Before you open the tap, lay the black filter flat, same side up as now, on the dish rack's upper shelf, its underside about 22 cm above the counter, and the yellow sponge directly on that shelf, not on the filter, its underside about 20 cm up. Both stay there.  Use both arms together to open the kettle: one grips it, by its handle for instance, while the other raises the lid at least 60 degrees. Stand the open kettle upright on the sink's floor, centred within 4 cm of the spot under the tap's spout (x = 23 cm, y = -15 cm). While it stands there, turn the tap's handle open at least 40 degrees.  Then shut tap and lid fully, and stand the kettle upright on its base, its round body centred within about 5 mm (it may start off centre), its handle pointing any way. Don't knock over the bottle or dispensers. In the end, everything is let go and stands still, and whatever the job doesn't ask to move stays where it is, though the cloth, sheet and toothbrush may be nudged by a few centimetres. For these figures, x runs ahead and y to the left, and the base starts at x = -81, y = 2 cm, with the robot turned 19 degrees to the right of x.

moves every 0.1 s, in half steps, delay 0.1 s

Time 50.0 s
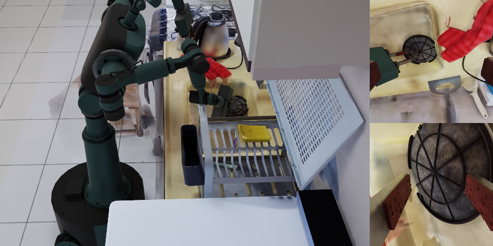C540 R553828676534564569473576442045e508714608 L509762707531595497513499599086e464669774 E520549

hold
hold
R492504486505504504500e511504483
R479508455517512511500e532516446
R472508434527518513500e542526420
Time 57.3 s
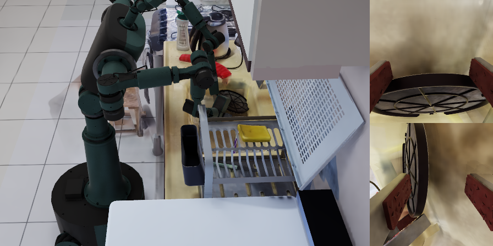C540 R547829665536556574460581458045e515718594 L537828688515599501495500600065e492706729 E520549

R510506525504502501500 L504500501
R507506520 L506498500
R507504520 L506498500
R511502521503500499500 L504498500
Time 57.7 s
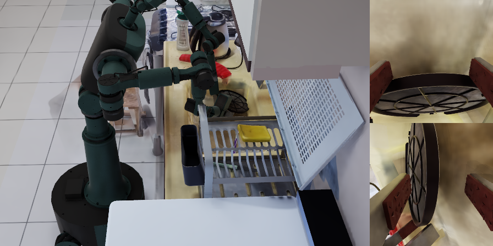C540 R550830670537555575460582459045e515721596 L537828688515599501495500600065e492706729 E520549

R512502524 L504498500
R512502524502502501500 L504500501
R511502526 L504498500
R510502523502500501500 L504498500
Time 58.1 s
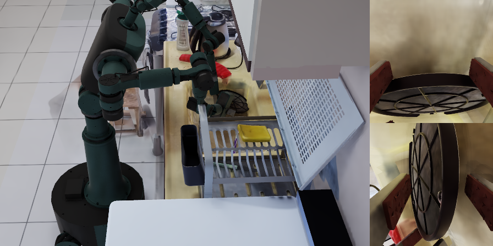C540 R553830675538554576460583461045e515723598 L537828688515599501495500600065e492706729 E520549

R504500512502500501460 L506498502
R499500502502500501460 L504500501
R500500500500500500470 L504500500
R502500501500500500480 L504498500
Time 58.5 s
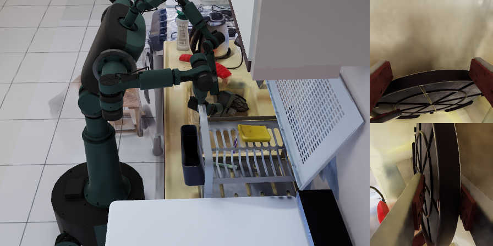C540 R553831677538553576459583462020e515724599 L537828688515599501495500600065e492706729 E520549

R502500501500500500481 L504498500
R500500500500500500481 L504498500
R500494500 L494496500
R500490500 L484494498
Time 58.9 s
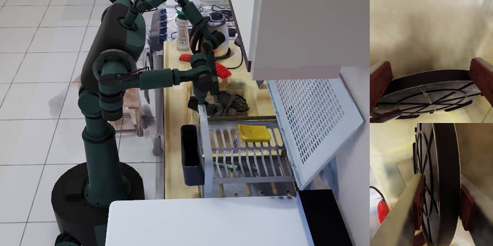C540 R554830677538553576459583462020e515724599 L537827688516599501494500600065e492706729 E520549

R502494501 L488494498
R497488497500500500483 L489488502500500500521
R497478492500500500484 L487482506500498500521
R497476492500500500484 L487478506500500500508
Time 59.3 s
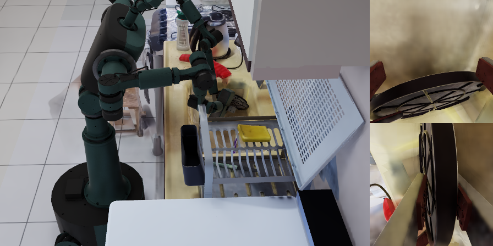C540 R553828678538552577460584463017e514722599 L536825688517599501494500600077e490703729 E520549

R497476492499500502485 L485476505
R495476492499500502488 L484476507
R495474492500500500490 L486478508
R497476492500500500490 L487478506
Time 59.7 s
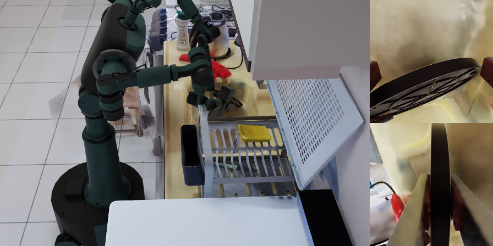C540 R552822675537553576459583462011e513716597 L532820690517599501494500600086e488698731 E520549

R498476493500500500490 L487478506
R500486496 L492486503
L498496499
hold
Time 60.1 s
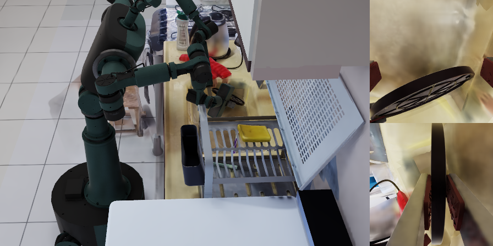C540 R552819674537553576459583462011e512712596 L530817690517599501494500600086e485694732 E520549

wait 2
L500476500503502497500e488486498
L497416501511510494500e456454496
L490356505521520491500e422426496
L476330506526524489500e402420494
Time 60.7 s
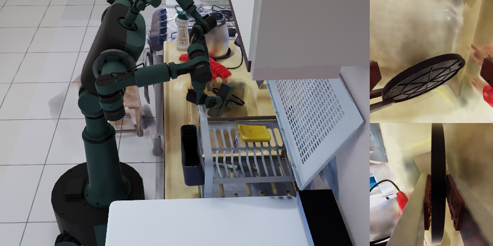C540 R552819674537553576459583462011e512712596 L529804691520598506500494600086e479688732 E520549

L465346508523520490500e402432494
L472400506516512493500e431458497
L488460504508504497500e471484497
L497492501
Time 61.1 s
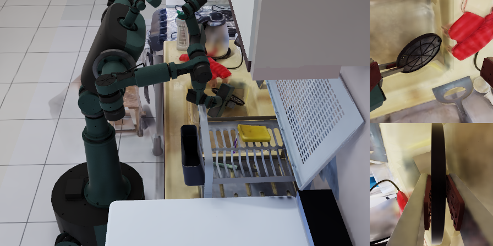C540 R552819674537553576459583462011e512712596 L523778692527595517511480597086e463676731 E520549

hold
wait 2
L511492515499498497500e496494509
L533468558500492494500e490480531
L554440611500484489500e480464557
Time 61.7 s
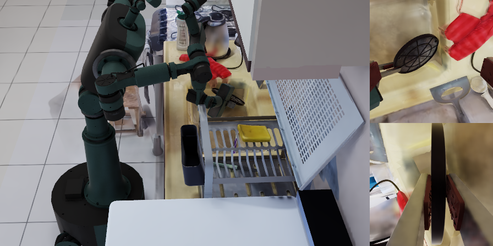C540 R552819674537553576459583462011e512712596 L524776695527594518509479597086e461674733 E520549

L557422657499478487500e467452581
L544418688496474488500e456450603
L516430699491474495500e447454617
L485452691485474499500e439464625
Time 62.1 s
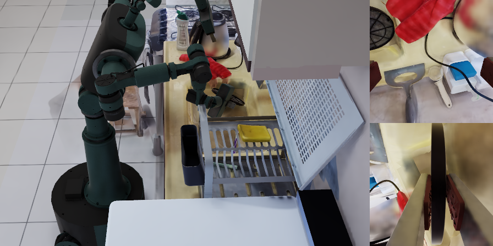C540 R552819673537553576459583462011e512712595 L534763725532592522494479598086e456666748 E520549

L457478661480478501500e437476626
L444500624476484506500e442490619
L442514585476490506500e451500601
L448520551481494505500e462506577
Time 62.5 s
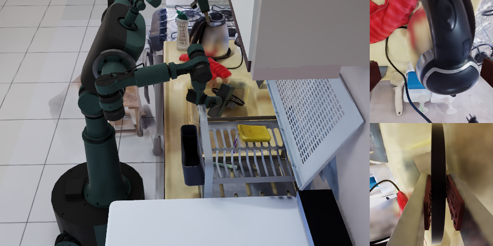C540 R552819674537553576459583462011e512712595 L526757761526595514479491597086e443660774 E520549

L470514523488498504500e479506543
L491504507e492502516
hold
hold
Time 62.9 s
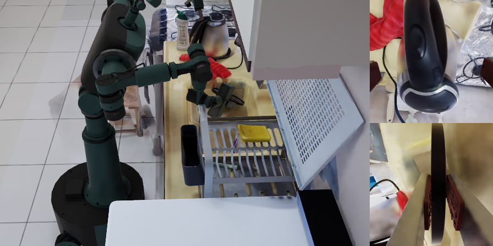C540 R552819674537553576459583462011e513712596 L519760769524597506476500597086e437661785 E520549

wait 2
R498496499e497494503
R499488497495502502490e490478505
R500478494491502507490e481460505
R498466489487504510490e469444507
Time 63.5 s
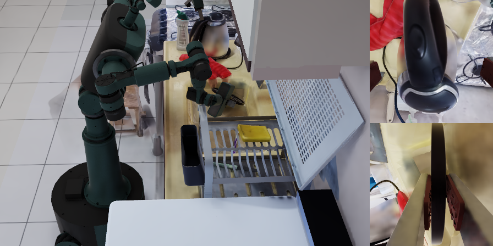C540 R552817673537556574457581460011e511708596 L519760769524597506476500597086e437661785 E520549

R500456478483508511490e458430509
R502448468479512511490e444420512
R501440458475516510490e430414514
R501430442472524506490e415410514
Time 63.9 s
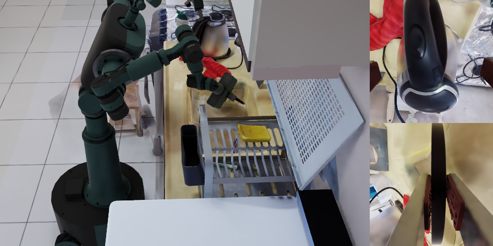C540 R552807668537569563446571454011e500693599 L519760769524597506476500597086e437661785 E520549

R503424426471530504490e402412514
R507412410470538499490e390418513
R506402397469544492490e379426513
R502394385470552488490e371438512
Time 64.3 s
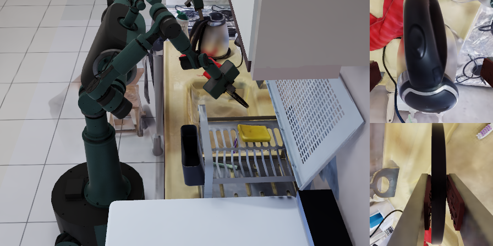C540 R552790650548581534432559456011e478675602 L519760769524597506476500597086e437661785 E520549

R497384376473554481490e369452511
R490374372478556474490e365466512
R482370375480556469490e369480511
R472370380485556466490e378492510
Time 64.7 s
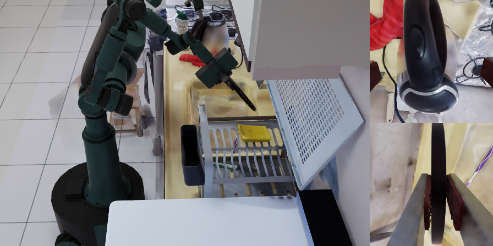C540 R551768627564577500426561474011e454666604 L519760769524597506476500597086e437661785 E520549

R464376389490552466490e387502510
R457384400493548463490e400510508
R455400416494540466490e415514508
R460418433496532473490e433514506
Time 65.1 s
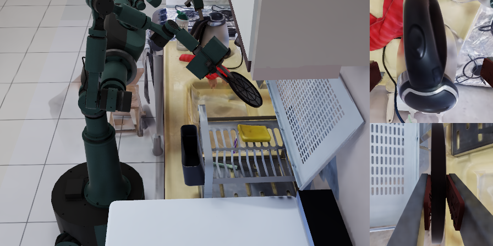C540 R543741602574557465438579497011e429665606 L519760769524597506476500597086e437661785 E520549

R469440453497524480490e454512503
R480468475499514487490e473508502
R493490491e489504500
hold
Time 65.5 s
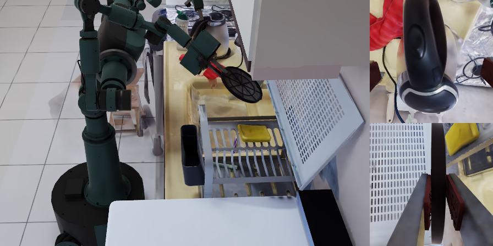C540 R537728592575545450452587506011e419668607 L519760769524597506476500597086e437661785 E520549

hold
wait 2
R505500487502504501490e511494494
R518504453509518499490e542486486
R533508410515536495490e578478481
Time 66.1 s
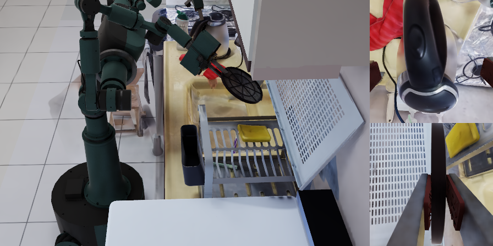C540 R537728590574544450452588507011e419668607 L519760769524597506476500597086e437661785 E520549

R539516372514550492490e610480476
R539526346511560489490e631486472
R530534334502562488490e642500467
R520536334496558488490e639512468
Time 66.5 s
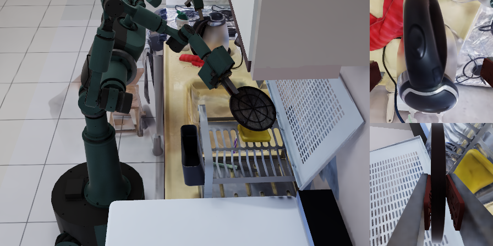C540 R545732560552545427469589533011e444664601 L519760769524597506476500597086e437661785 E520549

R508532353492550488490e620522472
R499524386488540491490e595524477
R496514432491522495490e557518486
R499506474496508499490e521508495
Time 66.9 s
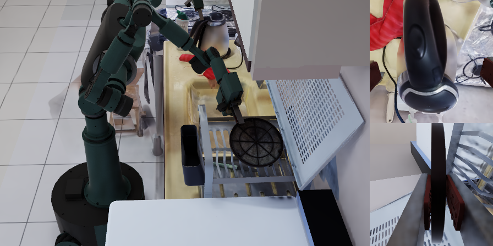C540 R547737532528538412488593536011e467667596 L519760769524597506476500597086e437661785 E520549

R500502496
hold
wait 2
R501512496
R501522492
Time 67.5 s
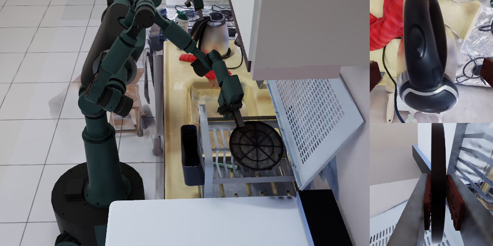C540 R547738529526536410491593535011e470668595 L519760769524597506476500597086e437661785 E520549

R500526489
R500526489
R501522492
R500520496
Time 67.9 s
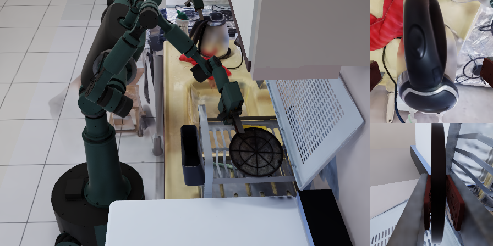C540 R547743527526536410491593535011e473670596 L519760769524597506476500597086e437661785 E520549

R501518498
R500510500500500500540
R500502500500500500540
R500500500500500500540
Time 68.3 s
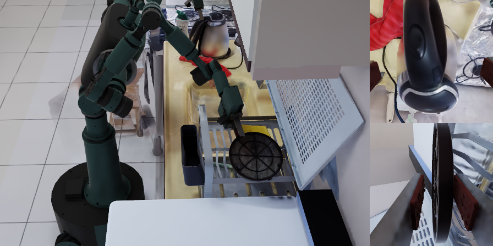C540 R547746527526536410491593535031e475671596 L519760769524597506476500597086e437661785 E520549

R500500500500500500522
hold
hold
hold
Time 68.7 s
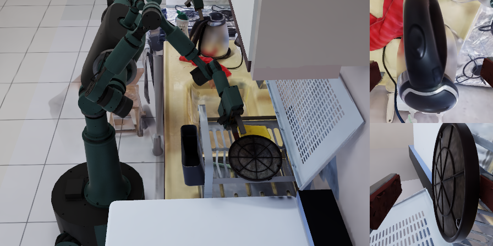C540 R547746527526536410491593535062e475671596 L519760769524597506476500597086e437661785 E520549

hold
R499514504515500506500
R497526507529500509500
R499516504520500504500
R496504511512500502500
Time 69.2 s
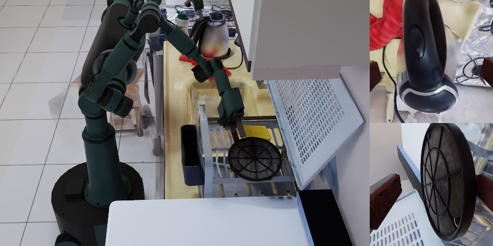C540 R547749528524546414487589544062e474669591 L519760769524597506476500597086e437661785 E520549

R493502523514500503500
R494502528514500503500
R492502527514500503500
R492502525514500503500
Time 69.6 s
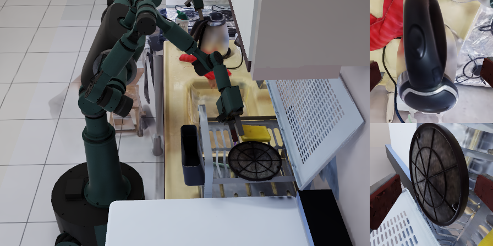C540 R546750532523555420485584552062e471666586 L519760769524597506476500597086e437661785 E520549

R497500514507500503500
R499488504502500501474
R499478504500500500474
R498472506500500500487
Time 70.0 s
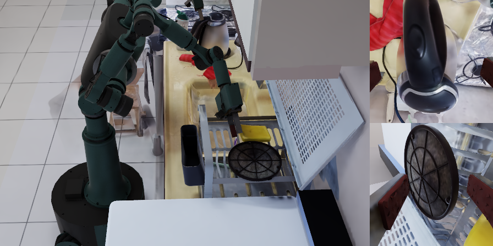C540 R545749535522560423483580557049e469665583 L519760769524597506476500597086e437661785 E520549

R498472506
R499474504
R499474504
R500474506
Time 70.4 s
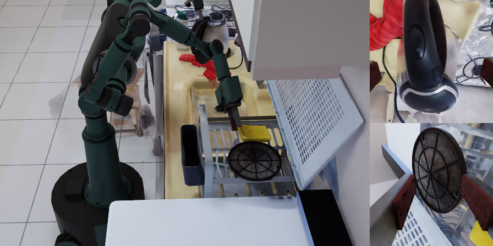C540 R544743536522560423483580557037e466663582 L519760769524597506476500597086e437661785 E520549

R500476506
R499488502
hold
hold
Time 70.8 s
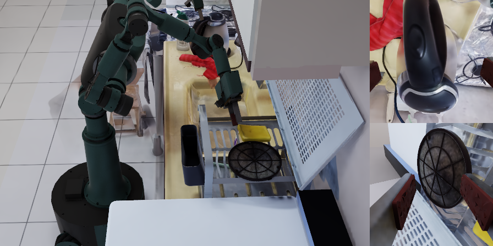C540 R544739537522560423483580557037e464663582 L519760769524597506476500597086e437661785 E520549

hold
L503512499
L507524498
L507526498
L507526498
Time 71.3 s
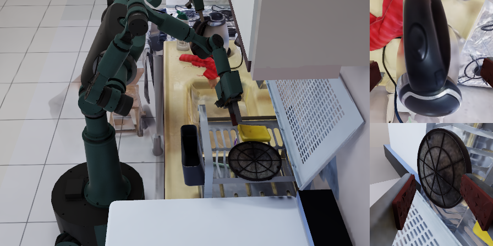C540 R544739537522560423483580557037e464663582 L520763768524597505476501597086e439661785 E520549

L507526498
L507528498
L507528498
L506526500500502500494
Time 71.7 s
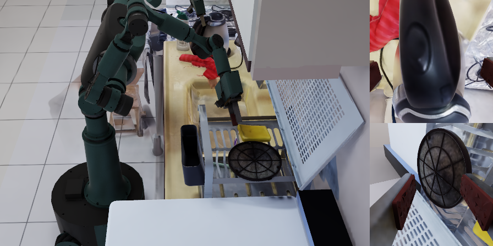C540 R544739537522560423483580557037e464663582 L521768768524597505476501597086e443662785 E520549

L507526503500502500494
L506528502
L506528502
L506526502
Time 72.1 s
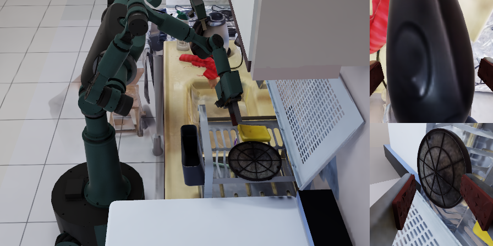C540 R544739537522560423483580557037e464663582 L523774768524597505477501597081e448663785 E520549

L504520501
L502508501500500500460
L500500500500500500460
L500500500500500500460
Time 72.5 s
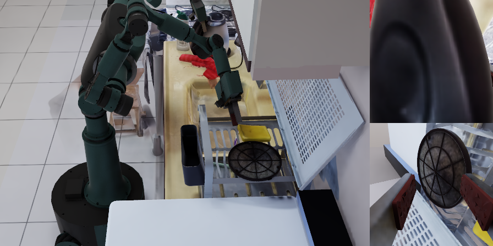C540 R544739537522560423483580557037e464663582 L524778768524597505477501597059e450664785 E520549

L500500500500500500460
L500500500500500500460
L500500500500500500460
L500488500
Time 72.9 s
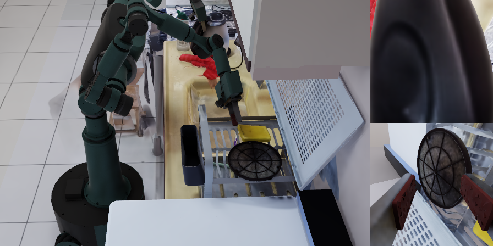C540 R544739537522560423483580557037e464663582 L524778768524597505477501597052e450664785 E520549

L500476500
L500472500501500498490
L503472499
L503472499501500496490
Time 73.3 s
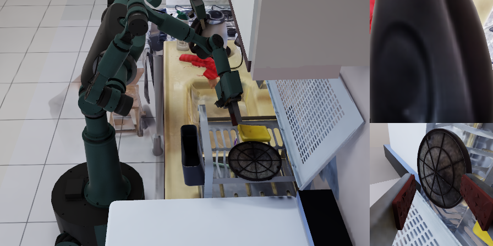C540 R544739537522560423483580557037e464663582 L523774769523597506477500597052e448663785 E520549

L502470501
L502470501500500496490
L503472499
L503484499
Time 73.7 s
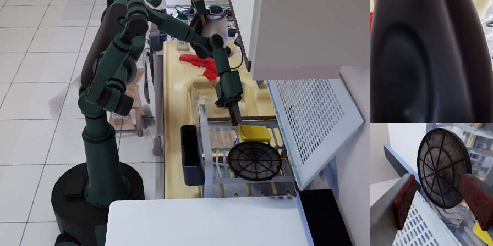C540 R544739537522560423483580557037e464663582 L523768769526596506477500597052e444662784 E520549

L500494500
hold
hold
hold
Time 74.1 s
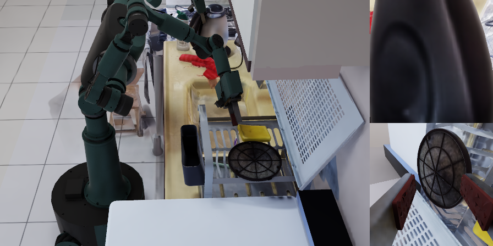C540 R544739537522560423483580557037e464663582 L523767769526596506477500597052e443662784 E520549

hold
L504496484501504498490e501498492
L512490442499520497490e506498479
L512482391497538497490e509496467
L504480347495550496490e511496455
L486484316493560495490e513498449
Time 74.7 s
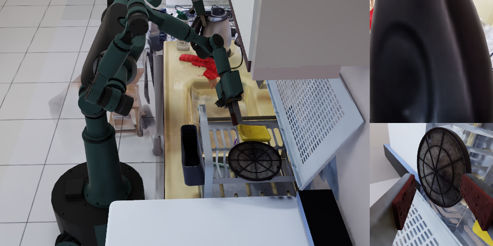C540 R545739537522560423483580557037e464663582 L525764752529596498498502600052e444661779 E520549

L464490301491564496490e515500446
L443496306489564500490e516502448
L429502330490558503490e516504455
L432504372492544503490e512504464
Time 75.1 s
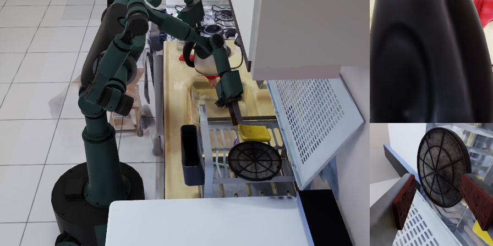C540 R545739537522560423483580557037e464663582 L516762710525594479545508589052e446661769 E520549

L455502424495526502490e506502479
L483500472499508502490e503502493
L500500496
hold
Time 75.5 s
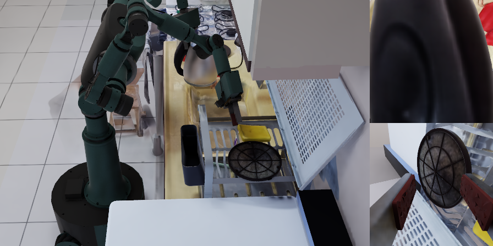C540 R544739537522560423483580557037e464663582 L508762696519594472559511580052e448662764 E520549

hold
hold
L507502498500504500490e509502504
L529510492501510498490e537512499
L557522486503518497490e569524495
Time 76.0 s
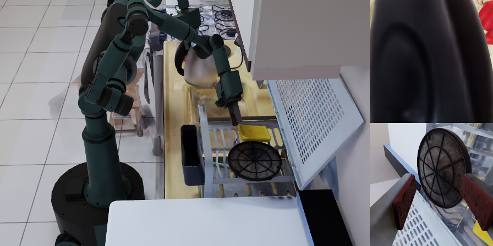C540 R544739537522560423483580557037e464663582 L510763696519594472561511579052e451663764 E520549

L578538481505524498490e597540489
L590556477507528498490e614558484
L598572476507530498490e621576483
L596588480507530498490e618590484
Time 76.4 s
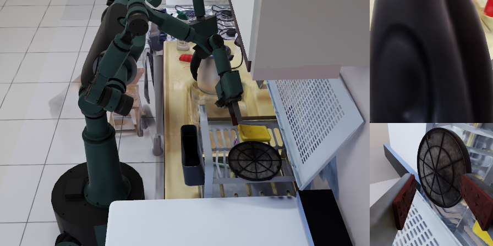C540 R544739537522560423483580557037e464663582 L528771692516595473575506565052e471673762 E520549

L588596483507528498490e605598483
L574598486505526498490e590600484
L558590488504520500490e570590487
L539574494504514501490e548574487
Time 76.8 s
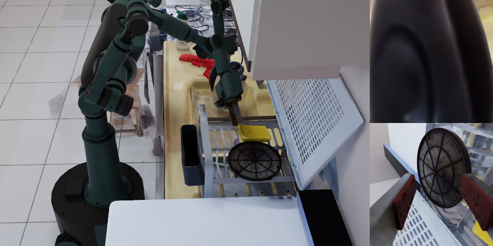C540 R544739537522560423483580557037e464663582 L546790688513596474588501548052e491692759 E520549

L520546497502508501490e526544493
L505518498e510516497
hold
hold
